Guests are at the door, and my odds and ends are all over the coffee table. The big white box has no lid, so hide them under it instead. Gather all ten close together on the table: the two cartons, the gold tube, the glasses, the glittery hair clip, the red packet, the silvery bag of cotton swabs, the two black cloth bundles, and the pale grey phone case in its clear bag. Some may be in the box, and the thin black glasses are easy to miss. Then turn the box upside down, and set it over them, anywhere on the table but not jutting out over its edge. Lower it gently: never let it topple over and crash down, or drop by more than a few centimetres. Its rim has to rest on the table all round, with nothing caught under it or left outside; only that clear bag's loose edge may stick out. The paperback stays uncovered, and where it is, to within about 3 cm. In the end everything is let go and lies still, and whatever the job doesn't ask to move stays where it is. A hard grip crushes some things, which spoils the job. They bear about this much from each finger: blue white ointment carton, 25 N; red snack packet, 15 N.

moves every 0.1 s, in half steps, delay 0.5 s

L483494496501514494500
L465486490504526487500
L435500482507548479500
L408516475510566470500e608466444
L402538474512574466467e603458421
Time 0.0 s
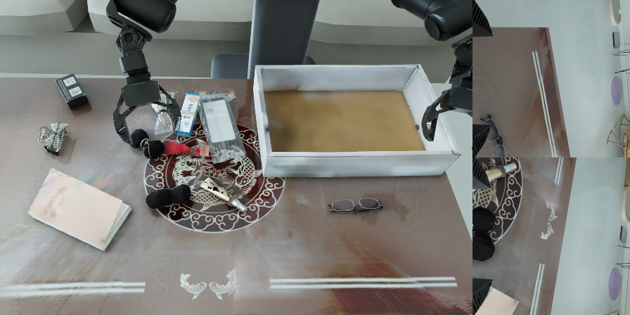C557 R460671363523560423404502472094e470631490 L628669360480559422403501526095e616632486

L398546474512578466467
L398562474514576466471
L402570472512576464483
L414584474510568469495
L429594477509558473500
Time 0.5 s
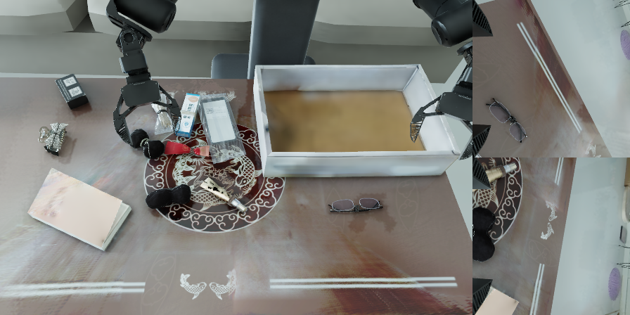C557 R460671363523560423404502472094e470631490 L611672355461570440427516566092e629627476

L456578485506534483500
L481560492505514491500
L502532498
L498510500
hold
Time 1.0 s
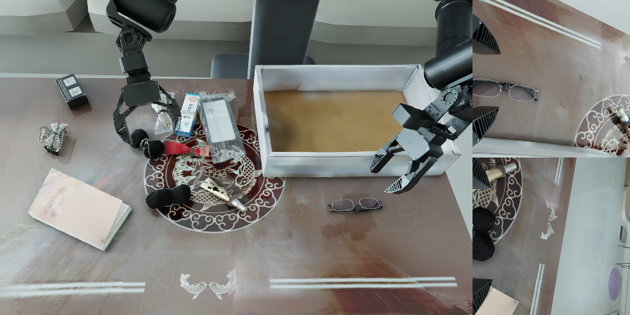C557 R460671363523560423404502472094e470631490 L587691350456586475486521597062e633619451

hold
hold
L498516498498500500495
L498534496498500502495
L500552500502500500490
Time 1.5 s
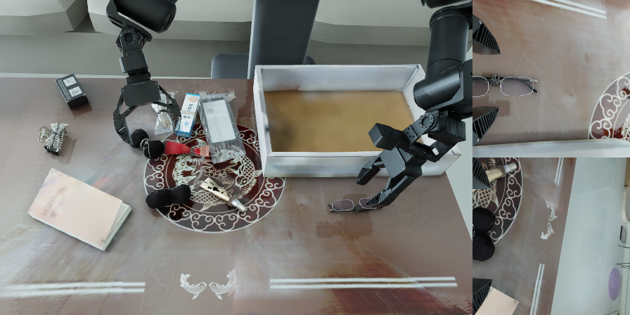C557 R460671363523560423404502472094e470631490 L585699349458588480493519598062e626617441

L502556500502498500490
L500544500502498500491
L504532501502500500495
L502512498
L504504500
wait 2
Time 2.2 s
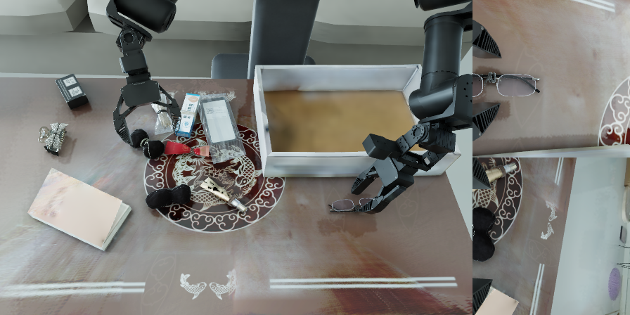C557 R460671363523560423404502472094e470631490 L584709348457588479492519598052e621616438

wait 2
L498500500500500500495
L498500500500500500495
L500500500500500500490
L500500500500500500490
L500500500500500500490
L500500500500500500490
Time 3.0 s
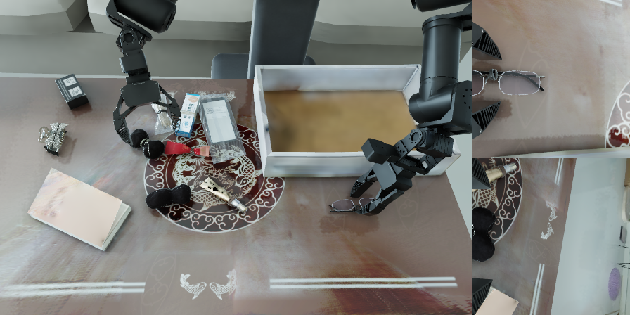C557 R460671363523560423404502472094e470631490 L585712348457588480492519598048e619615435

L500500500500500500490
L500500500500500500490
L500500500500500500490
L500500500500500500490
L500500500500500500495
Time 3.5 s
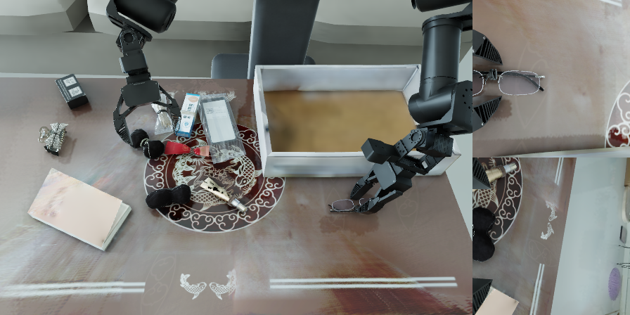C557 R460671363523560423404502472094e470631490 L585712348457588480492519598034e619615435

L500500500500500500495
L500476500500500500495
L498450500500498500505
L485416510
L468396520
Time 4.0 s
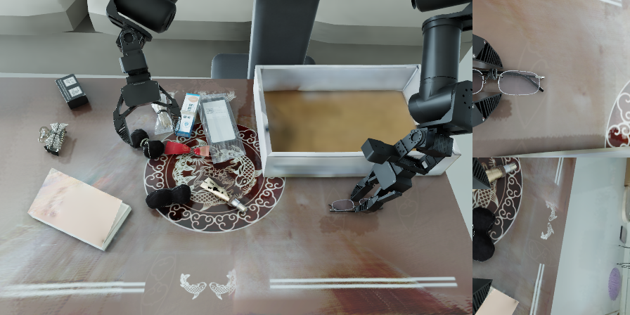C557 R460671363523560423404502472094e470631490 L585712348457588480492519598029e620615436

L440394536
L423404548496500502500
L405422560499500504500
L401436565499498504500
L390450570
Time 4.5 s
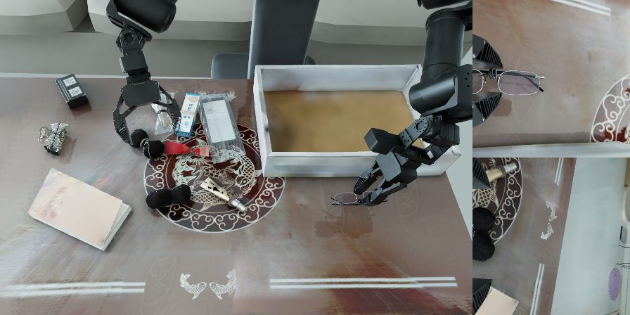C557 R460671363523560423404502472094e470631490 L582697350458589480491518598029e625618443

L386460575501500506500
L385470577501500506500
L387478577
L383486579501500506500
L383492577501500506500
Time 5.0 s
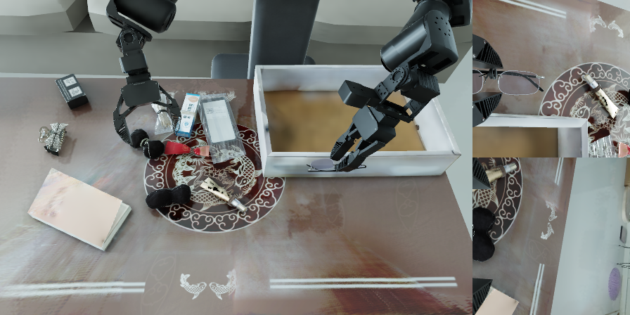C557 R460671363523560423404502472094e470631490 L560678364458588477489520597029e625623452

L385504579
L385508577500500504500
L389524578e438508520
L391538578502498504500e438506522
L407566566
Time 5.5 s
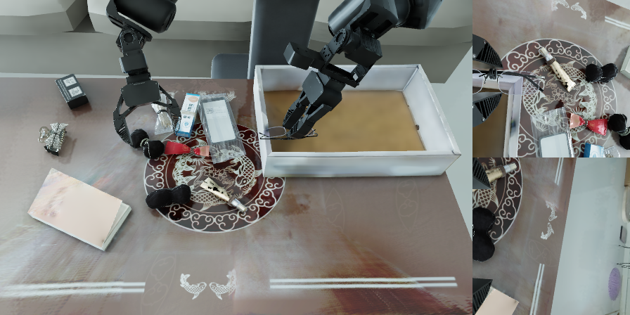C557 R460671363523560423404502472094e470631490 L531672381455586476486520597029e611629458

L423588558
L464616539
L490624517
L510606503
L510576503
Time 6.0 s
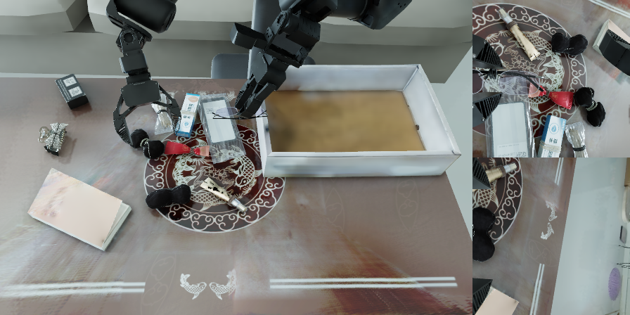C557 R460671363523560423404502472094e470631490 L503678398452584473484521596029e596631463

L506548499
L506534497
L504516498
L502506500
hold
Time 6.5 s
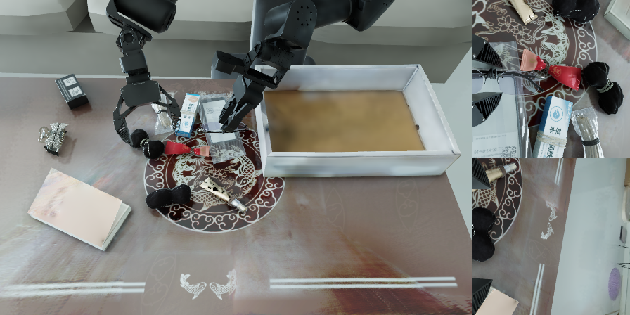C557 R460671363523560423404502472094e470631490 L498702403452584475484520597029e591632467

hold
L504502501
L504502501
hold
hold
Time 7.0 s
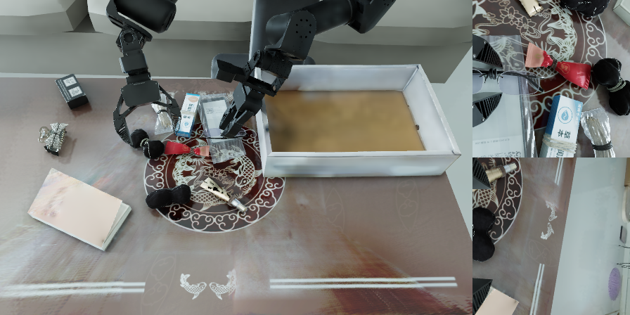C557 R460671363523560423404502472094e470631490 L498707403452584475484520597029e591632466

hold
R502492498501490508500 L500502500500500502522
R501484494502482514500 L500502500500500502522
R502488488503466528500 L502502500500500500518
R506498483505452538500e394462471 L502500500500500500508e510496481
R506510481505446544500e388452461 L502476500e517496476
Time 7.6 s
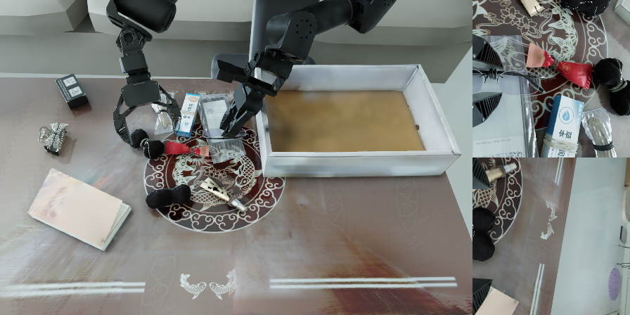C557 R460671363523560423404502472094e467630490 L499707403452584475484520597029e591632466

R506518483506444546500 L501450494
R506524483506442546500 L514418498500496502500
R504526483508442545500 L536400500500492502500
R502530484508444547500 L564400496499486504500
R502532482506444548500 L584412498501482506500e573498503
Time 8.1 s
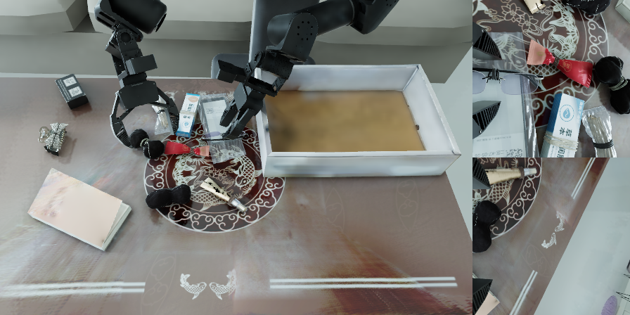C557 R461670360530569434421480442094e452624484 L500707403453585475484519597050e594632465

R504538481506444546500 L605432499503478506500e580498514
R502542482506442546500 L610440494501478506500
R500552482507446541500 L617454498501478506500
R498558482507452539500 L619460497502476504500
R501554488505470526489 L623470499502474504500
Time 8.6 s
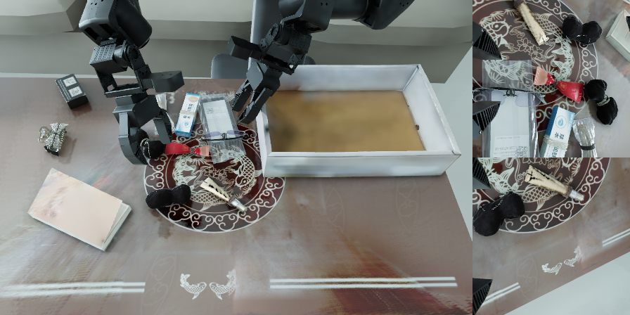C557 R463676356527585454474461412094e437612469 L512685402454584471474518595050e605632465

R501546494501484512489 L623472497503476506500e553488572
R498526498501494506491 L625482501503476506500
R500508500502500502495 L625484499502474504500
L627488500504474503500
L627488496503474506500
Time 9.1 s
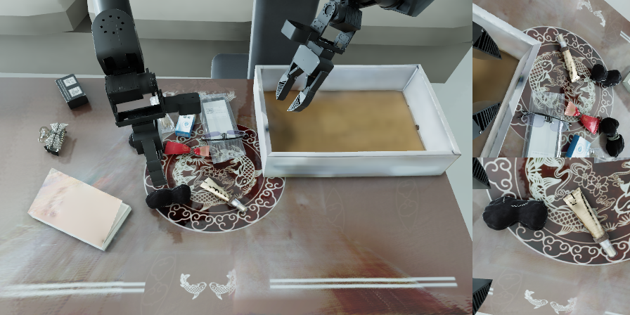C557 R464689352513594467527465410093e438607454 L543673399458582461453517587050e622630475

L623496497502474504500
L619500499502476504500
L585502500502482504500
L559506501502488502500
L520506502e488500518
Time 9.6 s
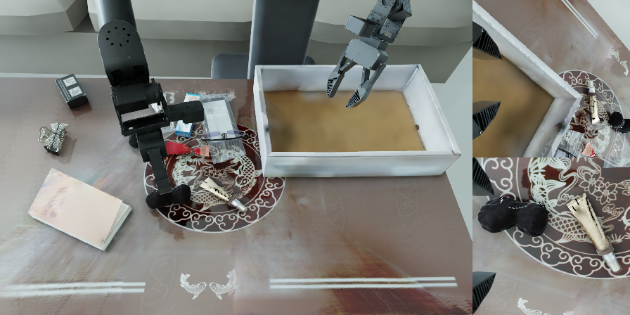C557 R463692352511594468530466411084e440608451 L576668397465581454434513574050e632626492

L502504502e489502509
L490502501
L492502501
L492502501
L492502501
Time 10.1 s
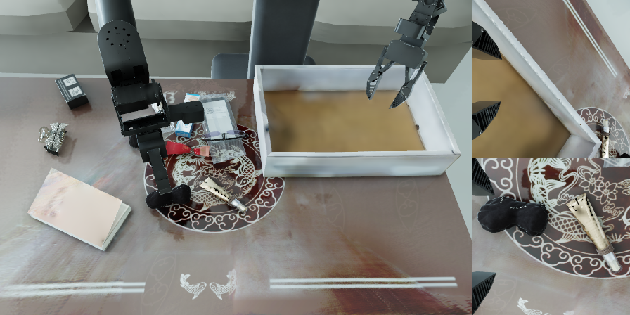C557 R463692352511594468530466411084e440608451 L597668397471582450424512564050e634623503

L494500499
hold
hold
hold
hold
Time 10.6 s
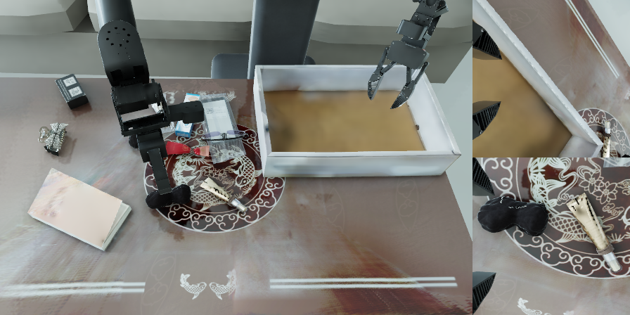C557 R463692352511594468530466411084e440608451 L596669397470582451424511564050e633623504

R497526504498502500500
R495552509498506500500
R496578515
R499586510
R499568506
R496546502
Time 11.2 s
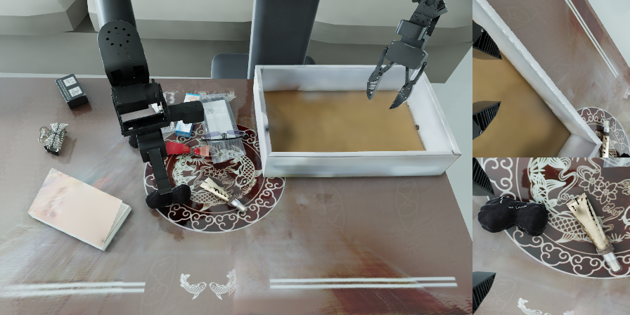C557 R463692351511594467530465411084e440608451 L595669397470582451424511564050e633623504

R496522500
R498506502
hold
hold
R500500500500500500493
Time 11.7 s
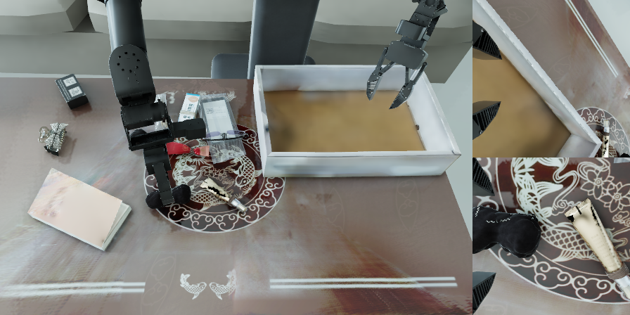C557 R463709353511594467527465410084e447612449 L595669397470582451424511564050e633623504

R500500500500500500493
R500500500500500502486
R500500500500500502486
R502500500500500500486
R500500500500500500486
R500500500500500500486
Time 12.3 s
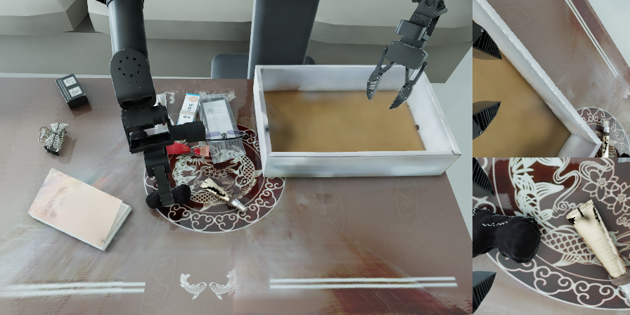C557 R463711353510594467527466410080e448612448 L595669397470582451424511564050e633623504

R500500500500500500486
R500500500500500500486
R500500500500500500486
R500500500500500500486
R500500500500500500486
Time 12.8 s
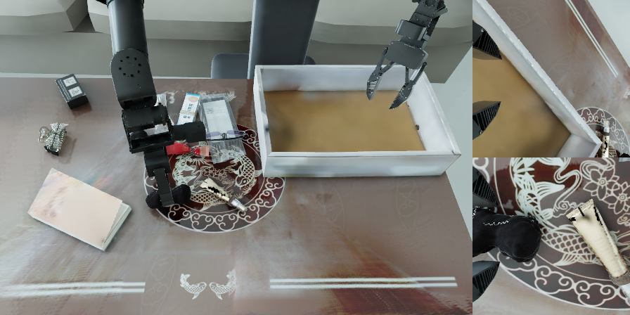C557 R463711353510594467527466410061e448612448 L595669397470582451424511564050e633623504

R500500500500500500486
R500502502500500500486
R500502502500500500493
R500502502500500500493
R499480506502498500493
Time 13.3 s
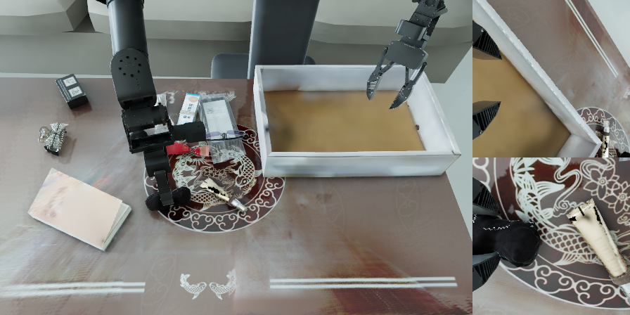C557 R463710352510594467527465410042e448612448 L595669397470582451424511564050e633623504

R497458508
R485428526498484500490
R480412549498470498490
R465420577498458500490
R465432591498448500490
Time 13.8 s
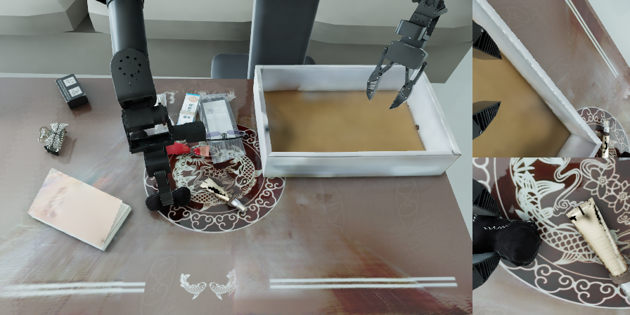C557 R463710354510594468528467410042e445610450 L595669397470582451424511564050e633623504

R457454606500444500490
R453464607500442500490
R450480613500440502490
R450490613500440502490
R452502615500440502490
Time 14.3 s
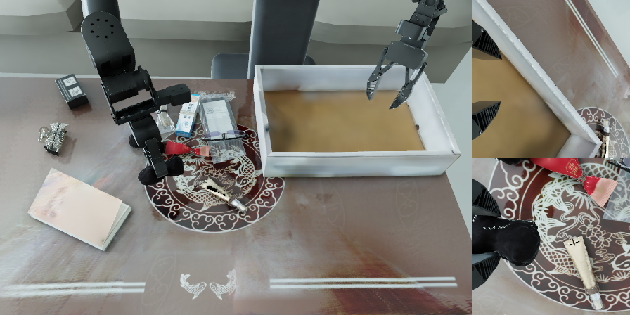C557 R457692369519594472553466422042e430601460 L595669397470582451424511564050e633623504

R452508615500442502490
R456520614502442500490
R457532612502442500490
R466556599502450500490
R470576584502458500490
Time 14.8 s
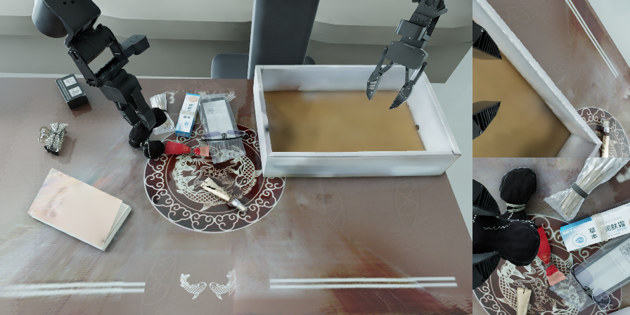C557 R445687398531594485586465463042e418585468 L595669397470582451424511564050e633623504

R488578550502476500490
R497572521502494500490
R502550502
R498532498
R497512494
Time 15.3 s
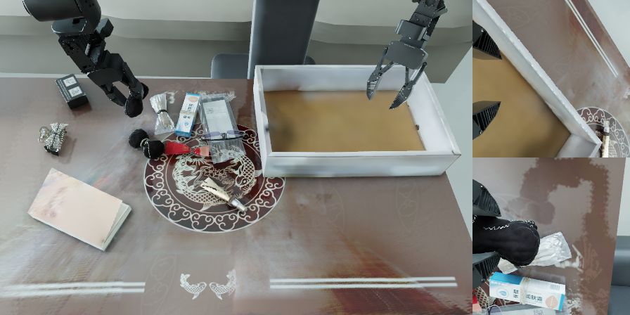C557 R435699424534594502594466508041e416581472 L595669397470582451424511564050e633623504

R499502494
R500500496
R500500496
hold
R500500496
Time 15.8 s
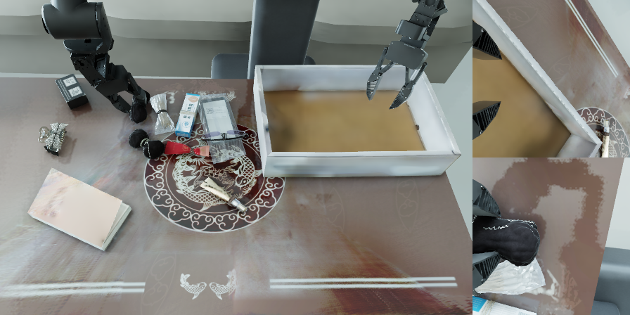C557 R434710427534594504593466510041e419588471 L595669397470582451424511564050e633623504

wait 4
R500500500500500500521
R500500500500500500521
R500500500500500500517
R500500500500500500507
R492478503498498502500
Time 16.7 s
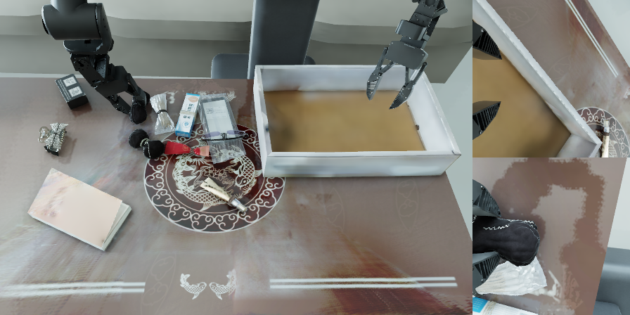C557 R434710426534594504593466510041e419589471 L595669397470582451424511564050e633623504

R484458504496496502500
R449444514487488506500
R422442524479482509500
R396454541477478513525
R389470546477474513525
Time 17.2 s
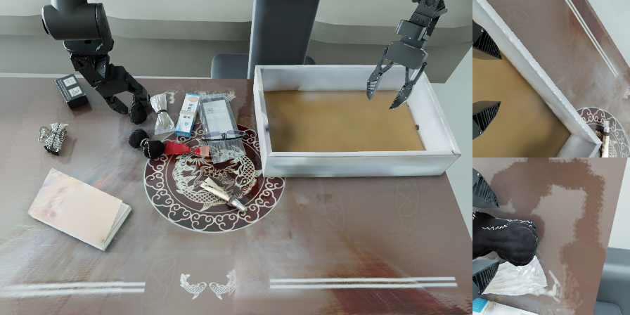C557 R434709427534594504594466511061e417585472 L595669397470582451424511564050e633623504

R384484555478474515519
R375492552476474515508
R380500553478476515500
R383506549478478515500
R414510537485484510500
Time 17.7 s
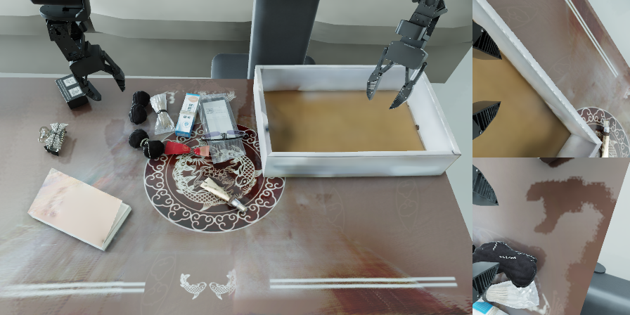C557 R416697429527596491593476529072e412569477 L595669397470582451424511564050e633623504

R441514529491490507500
R471508512495496505500
R489504509
hold
hold
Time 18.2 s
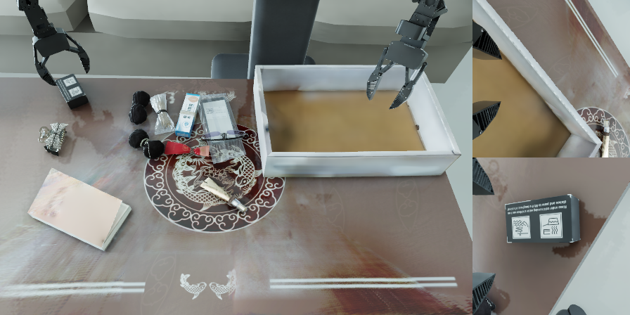C557 R388696438520594474585497552085e411565481 L595669397470582451424511564050e633623504

hold
R499520508
R498540512502502500500
R499558508
R496564497
R495550495
R495532493
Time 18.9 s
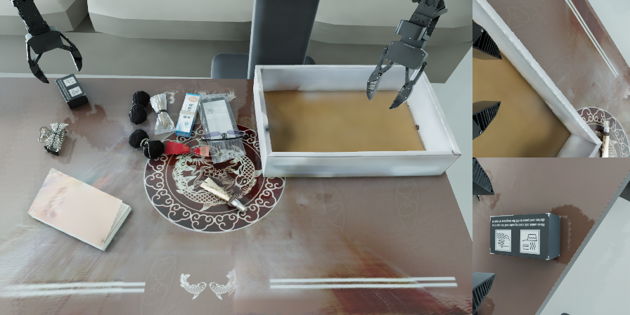C557 R382699441518594471584501555085e413573482 L595669397470582451424511564050e633623504

R493512493
R499504494
R498498496
R500498496
R501498496
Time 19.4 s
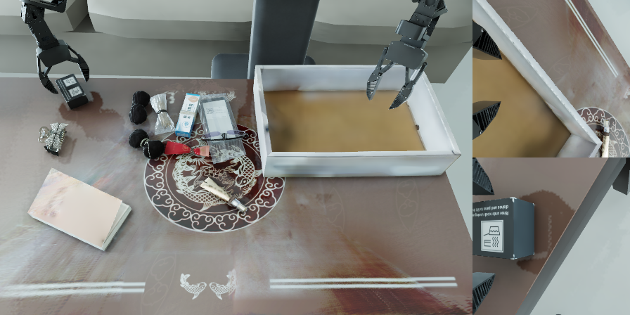C557 R382712443518594472584500554085e416586483 L595669397470582451424511564050e633623504

R501500496
hold
R500500498500500500460
R500500500500500500460
R500500500500500500461
R500500500500500500479
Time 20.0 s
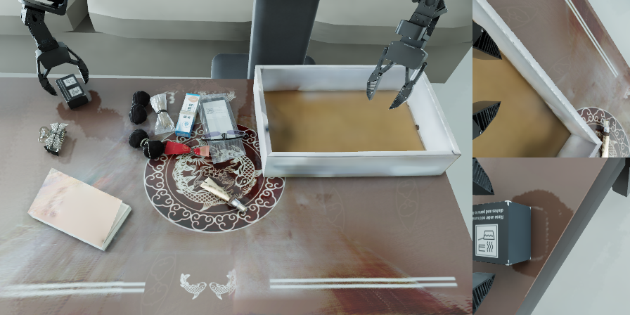C557 R382713443518594472584500554085e417588483 L595669397470582451424511564050e633623504

R500500500500500500484
R500500500500500500484
R500500500500502500484
R506478497
R513458492498504498490
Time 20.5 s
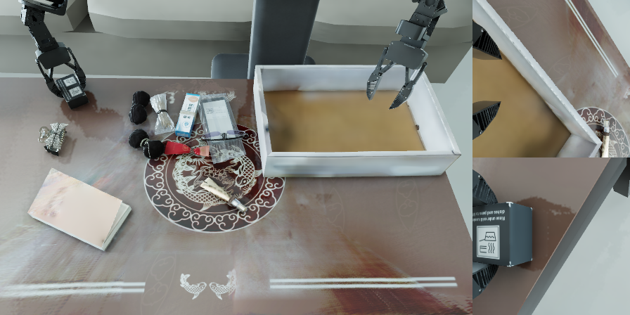C557 R382713443518594472584500554058e416586483 L595669397470582451424511564050e633623504

R549442486500510498490
R584440481502518498490
R618448477501520496490
R628462478503522496490
R634472473503524496490
R631474464501524496490
R632480461500524496490
